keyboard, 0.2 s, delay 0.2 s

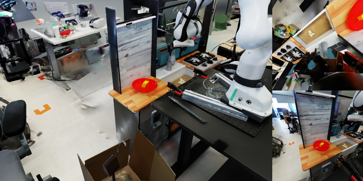R 282 649 1412, -4 96 28, -99 0 -14, 68. Camera 832, 0 57 82, 100 0 0

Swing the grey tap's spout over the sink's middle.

> r2 w5 x1
